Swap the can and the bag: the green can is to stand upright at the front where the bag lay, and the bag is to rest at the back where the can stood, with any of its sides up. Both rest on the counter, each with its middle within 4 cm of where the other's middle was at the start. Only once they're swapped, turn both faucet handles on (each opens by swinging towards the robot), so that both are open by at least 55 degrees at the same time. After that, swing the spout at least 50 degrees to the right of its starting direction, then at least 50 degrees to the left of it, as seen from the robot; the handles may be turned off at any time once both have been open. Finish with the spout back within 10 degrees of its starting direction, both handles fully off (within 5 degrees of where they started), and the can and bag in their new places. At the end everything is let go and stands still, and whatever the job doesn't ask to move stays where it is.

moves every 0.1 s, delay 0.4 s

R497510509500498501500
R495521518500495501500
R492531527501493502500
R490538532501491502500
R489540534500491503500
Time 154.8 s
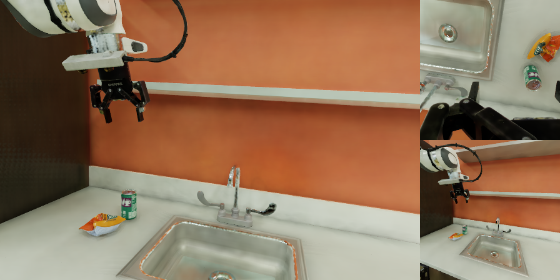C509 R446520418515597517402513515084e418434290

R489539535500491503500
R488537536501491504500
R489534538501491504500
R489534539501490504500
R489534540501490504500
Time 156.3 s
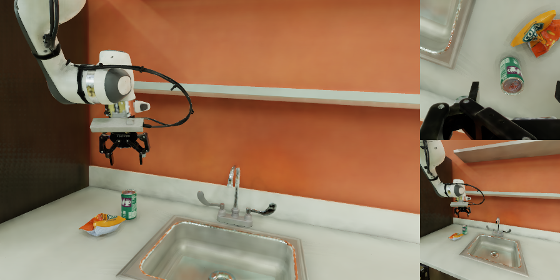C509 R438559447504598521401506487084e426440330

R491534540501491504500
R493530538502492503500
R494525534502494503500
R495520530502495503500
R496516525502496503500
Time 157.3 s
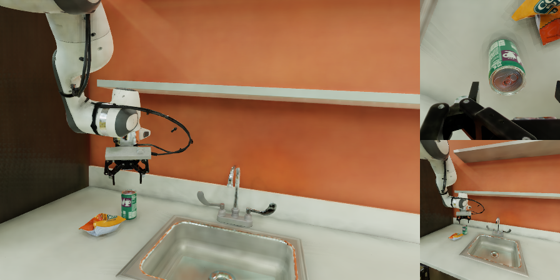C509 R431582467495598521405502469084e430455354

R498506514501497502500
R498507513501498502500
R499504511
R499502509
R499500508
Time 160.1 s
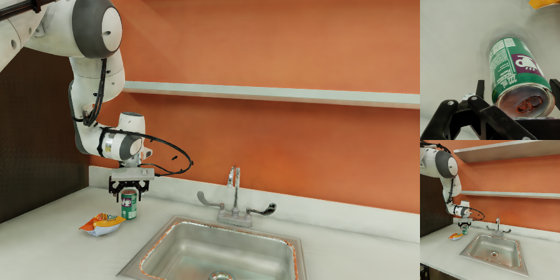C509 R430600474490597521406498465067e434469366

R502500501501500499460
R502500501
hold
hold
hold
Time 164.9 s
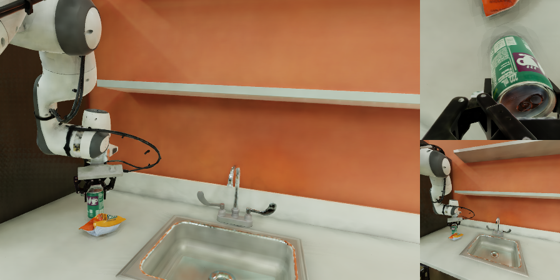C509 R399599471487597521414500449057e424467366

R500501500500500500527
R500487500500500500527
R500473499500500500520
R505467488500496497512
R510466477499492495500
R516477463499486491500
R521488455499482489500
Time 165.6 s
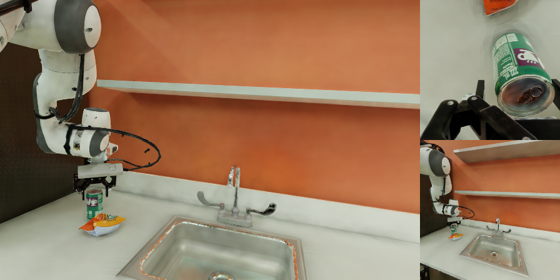C509 R399597472488597522414500449076e424466364

R524499451500479487500
R525505450500477486500
R525509453501476486500
R522511457502477487500
R515509469502482490500
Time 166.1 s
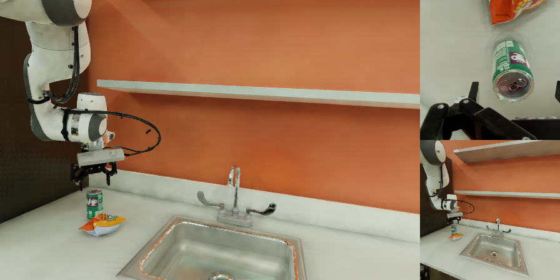C509 R403586464494598520421507439084e423457357

R510510475502484492500
R507510480502485493500
R507511483502486493500
R506510486502487494500
R503507492502490496500
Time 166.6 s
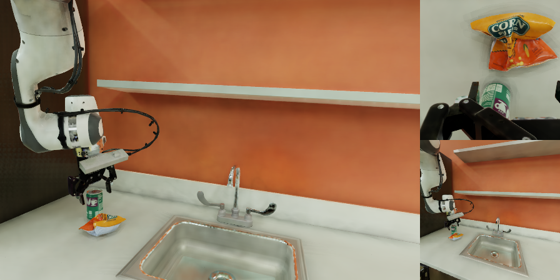C509 R412589448506598518440518422084e423451349

R501506495502492497500
R500506497502493498500
R500506497502493498500
R500507496502493498500
R500507496502493498500
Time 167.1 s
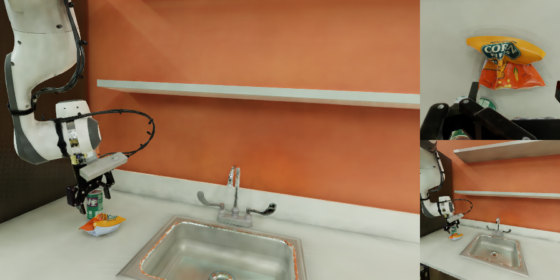C509 R415592441511597519452522415084e421449348

R500507496502493498500
R498506499502495499500
R497504501502497500500
R496502503
R496502504
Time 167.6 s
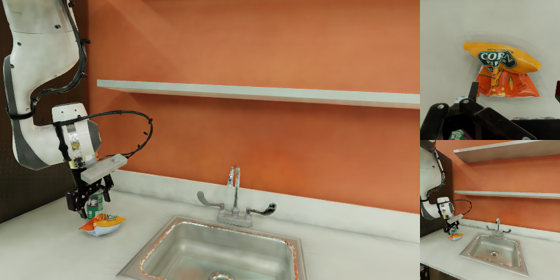C509 R417594438514597520459524412084e421449347

R496502505
R496502504
R496502504
R497503502
R498503502
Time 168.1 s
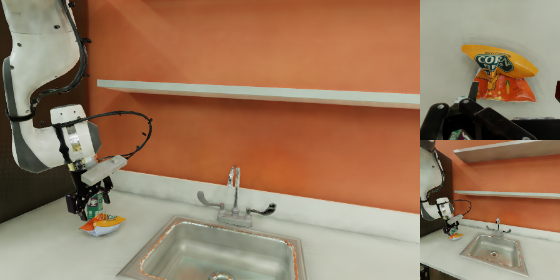C509 R417595437514597521462525411084e420449347

R499503502
R500503502
R500503501
R500502502
R500501502
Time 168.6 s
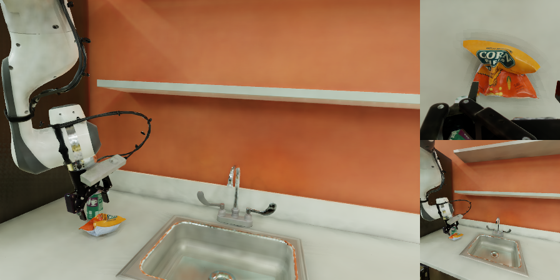C509 R416595437513597522462526411084e420449347

R500500502
R500500503
R500500503
R501500502
hold
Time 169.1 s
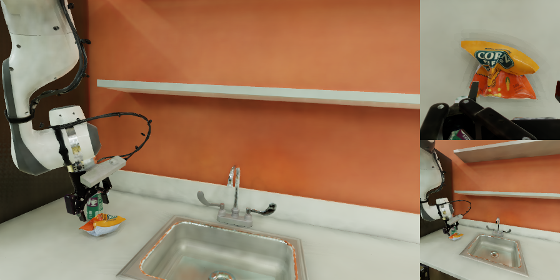C509 R416596437513597522462526411084e420450348

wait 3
R502510502
R503520504
R504531507
R504538509500501500500
R503535510
R501528509
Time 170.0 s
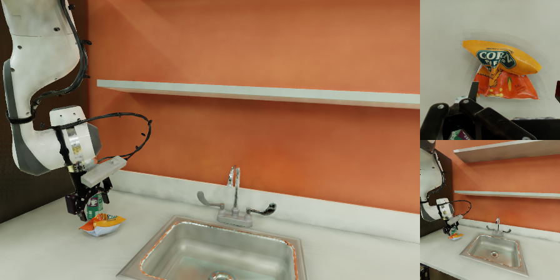C509 R416596438513597522462526411084e420451349

R500519508
R499511507
R499507505
R499505504
R499503503501500500460
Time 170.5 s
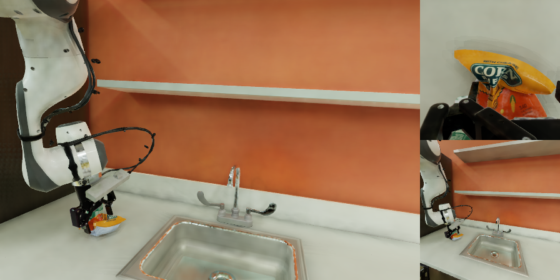C509 R418608440514597521461525411084e419457357

R499502502501500500460
R499501501501500500460
R499500500500500500460
R499503497499500500460
R499503496499500500460
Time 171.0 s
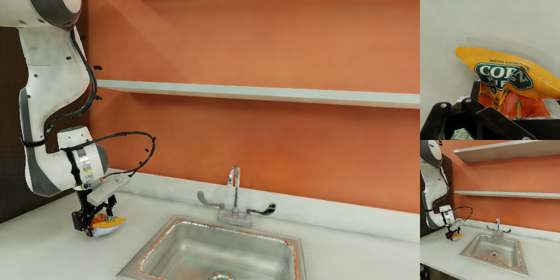C509 R419610441514597522461526411076e418460359

R499503496499500500460
R499503496499500500460
R499503496
R499503496
R499503496
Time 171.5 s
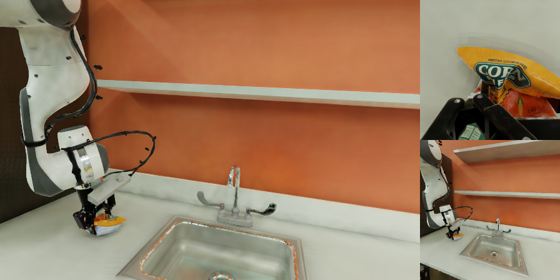C509 R419610442514596523461526412063e418460359

R499503497
R500490498
R501478500
R507475513499507500490
R513473527499513500490
R514475528500512500490
R515479536501515500490
R516485540501518501490
R514489540500518501490
R515493544500518502490
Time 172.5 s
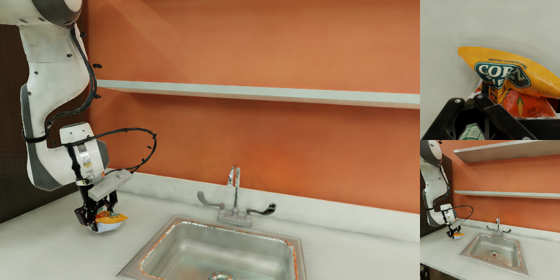C509 R420607445516597521456526414062e419459359

R514496543500518502490
R513497542501517502490
R510497535501514502490
R507501528500510502490
R505504522500508502490
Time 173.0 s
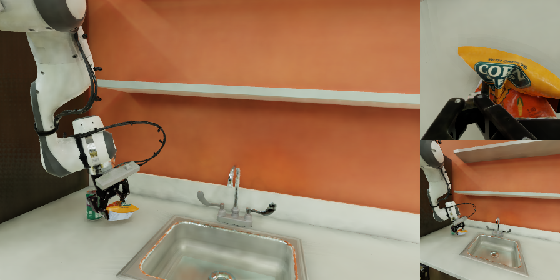C509 R426603456521596518441527424062e419462361

R504505518500506502490
R503505516500506502490
R503501513500504502490
R502500510500503502490
R502499508500503502490
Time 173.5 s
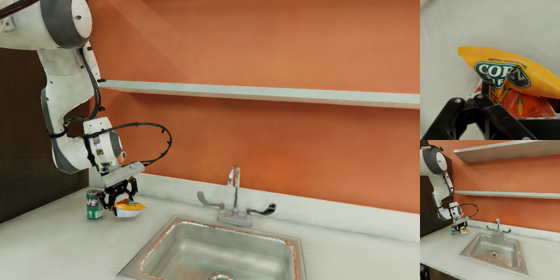C509 R430606465523596515432527432062e420468366

R501500506500503502490
R501501505500502502490
R501499506
R501499505
R501499505
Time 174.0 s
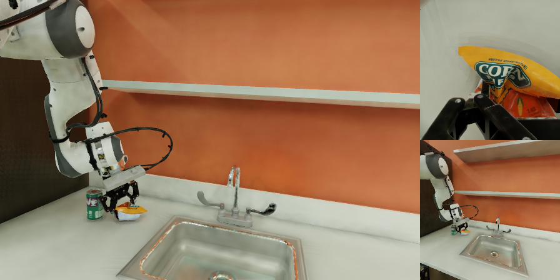C509 R430609466523596514430527434062e420472369

R501499505
R501499505
R501499505
R501499505
R500499503
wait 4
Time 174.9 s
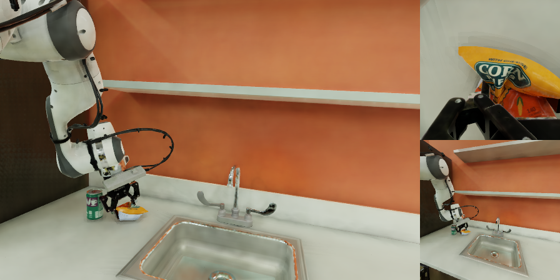C509 R431610468522596515428526436062e420472369

hold
hold
hold
R500500500501501500523
R501500500501501500523
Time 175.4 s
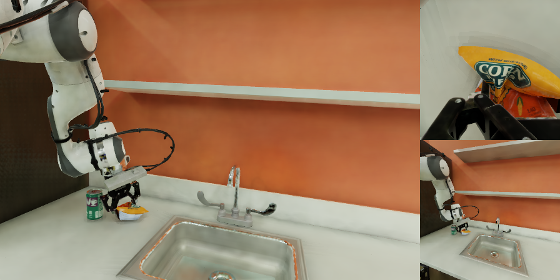C509 R431610468522597514428526435062e420473369

R501500500501501500523
R501499500501501500515
R499483499501501499507
R496467499
R491447497
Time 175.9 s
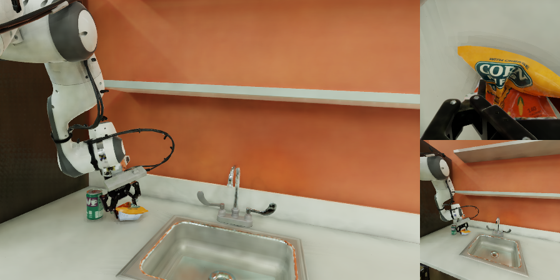C509 R430610468522597514428525435072e420473369

R487431493
R481432490501507503500
R477440487501512507500
R472455487502517510500
R469467489502521512500
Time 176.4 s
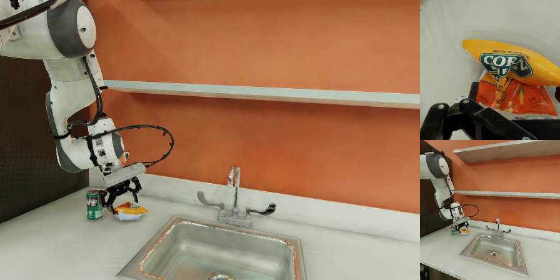C509 R429604469522597515428526435084e420470368

R465479492502523512500
R465486494502523512500
R475491494502517509500
R479494496502516507500
R482496498502515507500
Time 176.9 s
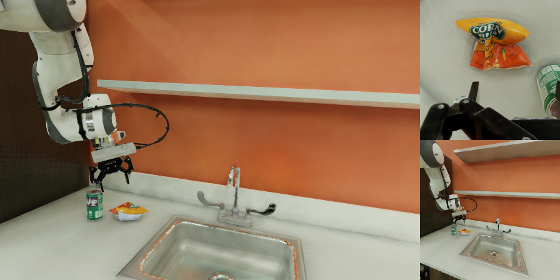C509 R418587470513598515417519448084e419461361

R482496499502515506500
R484497500502513506500
R486498502503511505500
R489499503503509504500
R491500503503509503500
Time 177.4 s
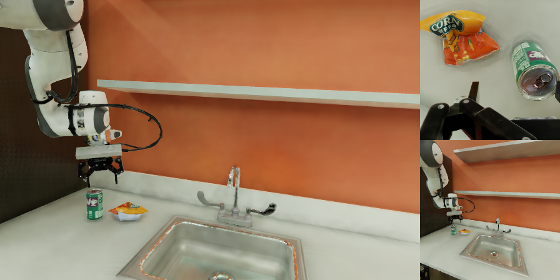C509 R408585469503599514406508466084e418460360

R492502502503508503500
R492502503503508502500
R492502502503508502500
R494501502502506501500
R497500501502505501500
